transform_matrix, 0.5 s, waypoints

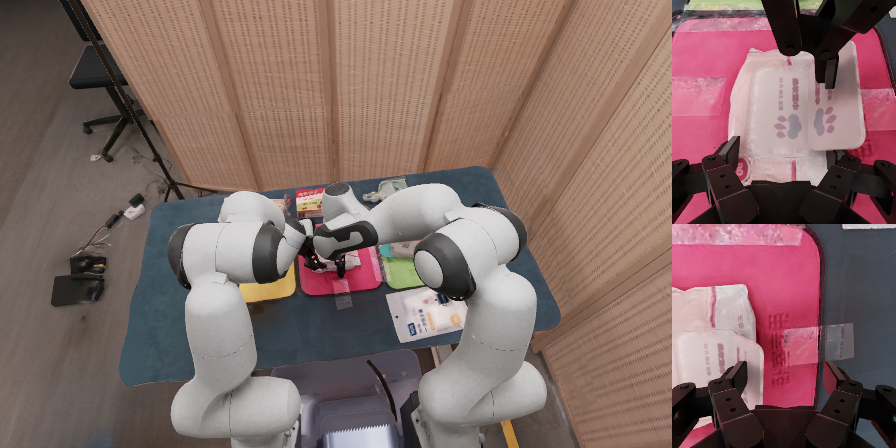R 451 17 80, -19 0 -98, -98 -5 19, 68. L 519 73 31, 4 -58 -81, -100 -6 0, 72. Camera -138 47 1182, 57 -2 -82, -5 -100 -1
right matrix: 0.051 -0.981 -0.187 0.451 -0.999 -0.052 -0.003 0.017 -0.007 0.187 -0.982 0.080; gripper: 0.068
left matrix: 0.050 -0.998 0.041 0.519 -0.813 -0.064 -0.579 0.073 0.580 -0.004 -0.814 0.031; gripper: 0.072

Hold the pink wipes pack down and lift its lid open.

right matrix: 0.059 -0.980 -0.192 0.455 -0.998 -0.061 0.000 0.004 -0.012 0.191 -0.981 0.133
left matrix: 0.051 -0.998 0.034 0.517 -0.816 -0.061 -0.575 0.075 0.576 0.001 -0.817 0.028; gripper: 0.032
